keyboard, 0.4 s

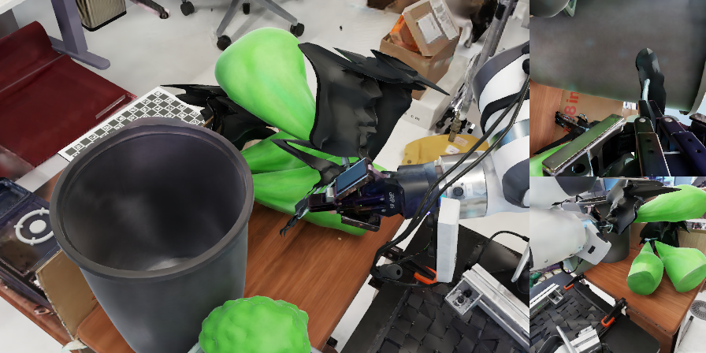R 74 584 482, -97 22 4, -23 -97 -3, 4. Camera 821, 0 74 67, 100 0 0

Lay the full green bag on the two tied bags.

> a2 f50 i2 e6 x4
